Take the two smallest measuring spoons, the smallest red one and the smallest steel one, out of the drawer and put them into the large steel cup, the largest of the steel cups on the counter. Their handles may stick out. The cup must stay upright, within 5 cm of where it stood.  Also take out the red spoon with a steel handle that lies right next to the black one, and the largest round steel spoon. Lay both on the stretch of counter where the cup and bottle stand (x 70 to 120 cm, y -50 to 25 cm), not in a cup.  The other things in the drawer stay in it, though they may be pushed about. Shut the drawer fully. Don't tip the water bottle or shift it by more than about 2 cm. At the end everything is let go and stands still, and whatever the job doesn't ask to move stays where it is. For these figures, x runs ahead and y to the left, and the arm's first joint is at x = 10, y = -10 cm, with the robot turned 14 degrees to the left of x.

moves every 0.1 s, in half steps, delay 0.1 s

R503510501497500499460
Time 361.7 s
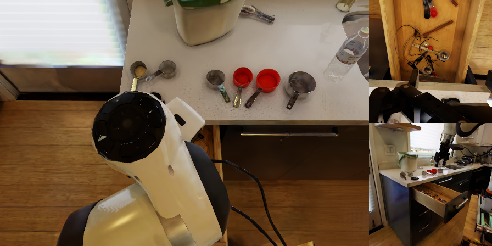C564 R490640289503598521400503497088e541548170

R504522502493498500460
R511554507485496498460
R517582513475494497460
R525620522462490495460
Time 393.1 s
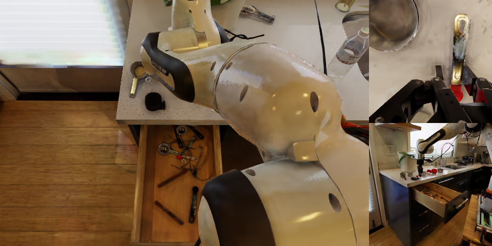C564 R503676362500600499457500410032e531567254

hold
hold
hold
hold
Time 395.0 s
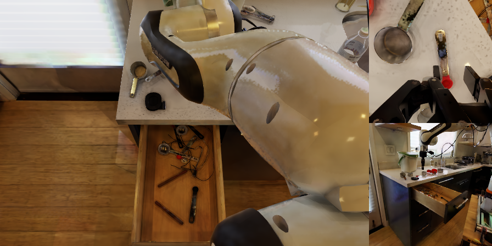C564 R511659352503600500429502430038e533557240

R580578302500598504500
R577576302503600505500
R567584320503590505500
R559592337503578505500
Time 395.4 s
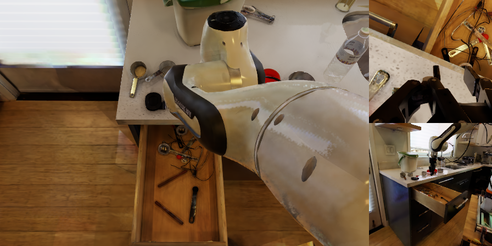C564 R523672329503600499404503472038e536550227

R542604375503558505500
R529614407501542506500
R514604439500526504500
R507596465500516504500
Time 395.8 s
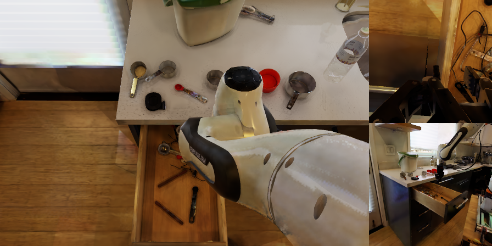C564 R529688314502600500400502496038e537548224

R503574482500510504500
R501556490499506503500
R503534493
R501516494
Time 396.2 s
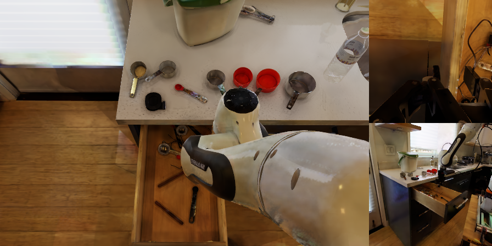C564 R529698312502600500400502499038e537550229

R502506496
R502502496
R502502496
R502502496
R502502496
R501502494
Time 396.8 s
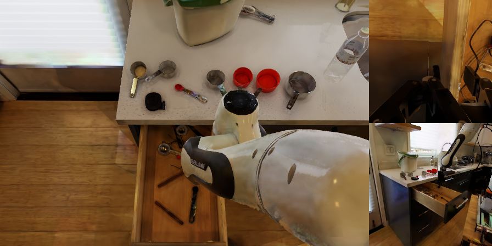C564 R530698312502600500400502500038e537551230

R500502496
R499502494
R497502495
R498502497
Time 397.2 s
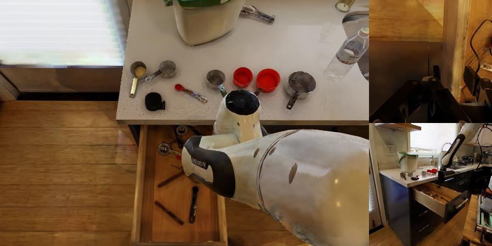C564 R530698312501600500400501501038e537551230

hold
hold
hold
R497500499501498502462
R500500500500498500462
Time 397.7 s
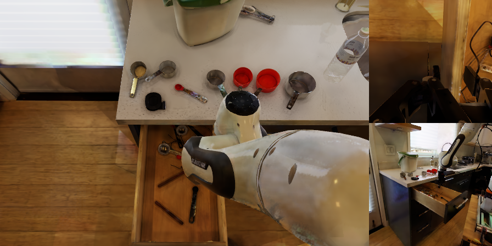C564 R529699311501600500400501500035e537551230

R500500500500500500464
R503500501500500500474
R504500500500500500484
R507500500500500500486
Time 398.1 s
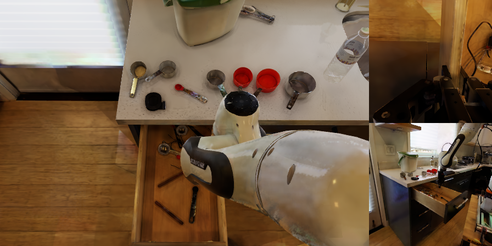C564 R529699311500600500400500500015e537551230

R507500500500500500486
R507500500500500500486
R507500500
R507500500
R507500500
R507500500
R507500496
R506500491
R506500480
R507500465
R507500454
R507500439
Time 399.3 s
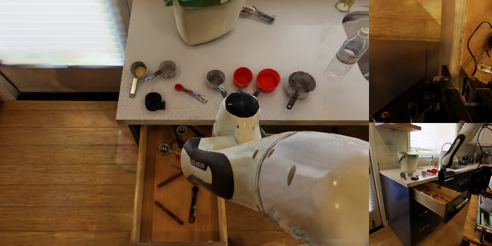C564 R529699311500600501400500500015e537550229

R507500428
R506500423
R506500423
R507500428
